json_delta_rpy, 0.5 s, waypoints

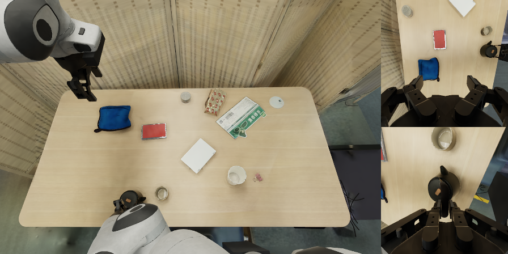R 227 219 126, 34 23 -91, -91 -16 -38, 14. L 569 245 411, -1 0 -100, -100 2 1, 85. Camera 198 -36 872, 43 0 -90, -4 -100 -2

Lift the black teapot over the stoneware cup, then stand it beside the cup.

{"right": {"position": {"x": 2.4, "y": -0.3, "z": 0.0}, "grip": 0.00}, "left": {"position": {"x": -0.1, "y": 0.0, "z": 0.1}}}
